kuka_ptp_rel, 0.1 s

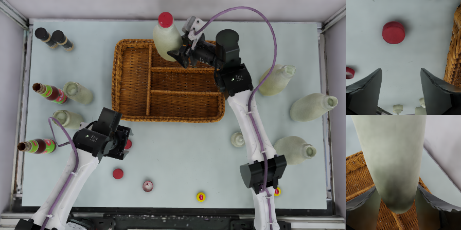R joints 18 147 142 -16 -44 -10, 602 1 200, 44 86 -25, 88 -47 -7, 44. L joints -19 102 75 -61 1 -95, 304 160 79, 4 -4 -100, 97 -24 5, 54. Camera 302 1 1008, 11 0 -99, 1 -100 0

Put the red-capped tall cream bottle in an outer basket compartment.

R: GRIP(30.1)
L: PTP_REL {A1 0.14, A2 0.30, A3 -0.25, A4 0.27, A5 -0.04, A6 -0.04}
L: GRIP(54.7)
